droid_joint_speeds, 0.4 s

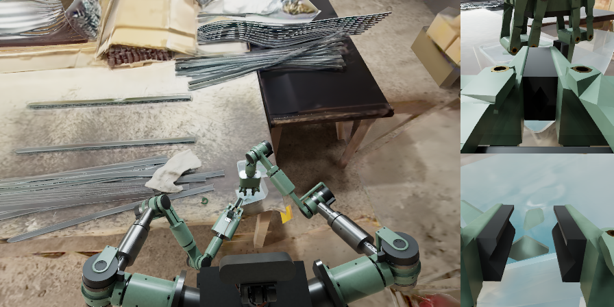R joints 155 -102 -103 -52 17 111 40, 478 -55 31, -1 0 -100, -5 -100 0, 27. L joints 24 92 49 -99 27 104 -138, 415 -3 79, 85 -51 -12, -51 -86 1, 0. Camera -117 48 1321, 55 -1 -84, -6 -100 -2

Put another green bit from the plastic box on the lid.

[0.00, 0.00, 0.00, 0.01, 0.00, -0.01, 0.00, 0.63, 0.00, 0.00, 0.00, 0.00, 0.00, 0.00, 0.00, 1.00]
